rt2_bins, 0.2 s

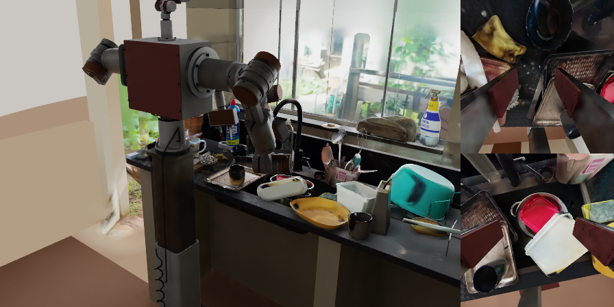R 495 -193 217, 47 -9 -88, -23 -97 -2, 83. L 619 219 144, 5 -17 -98, 26 -95 18, 42. Base. Camera -1129 -1171 867, 74 58 -34, 62 -79 0

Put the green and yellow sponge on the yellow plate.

0 152 87 112 146 131 58 0 128 128 128 128 128 128 126 128 128 128
